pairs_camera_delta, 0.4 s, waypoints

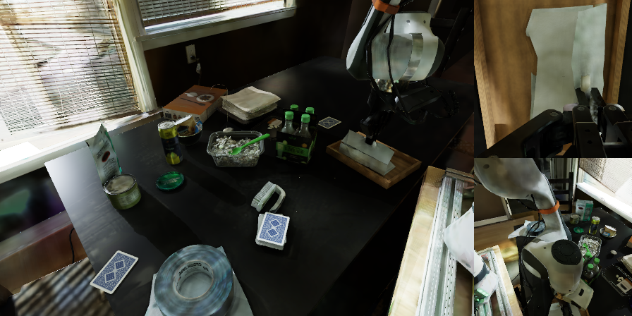R 414 -56 787, 5 80 59, -84 35 -41, 9. Camera 534, -4 -80 -60

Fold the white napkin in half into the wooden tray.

position x=+0 y=+0 z=+0 rotation rx=+0.0 ry=-0.1 rz=+0.3 grip=-9
